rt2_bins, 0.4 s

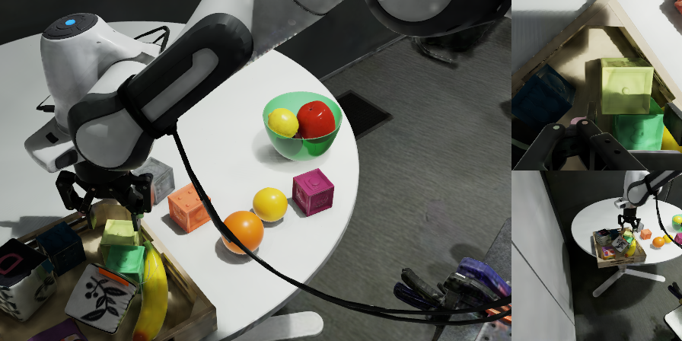R 689 98 90, -2 1 -100, -86 -52 1, 67. Camera 121 525 824, 42 -60 -68, -82 -57 0

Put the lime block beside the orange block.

0 123 128 105 128 129 128 61
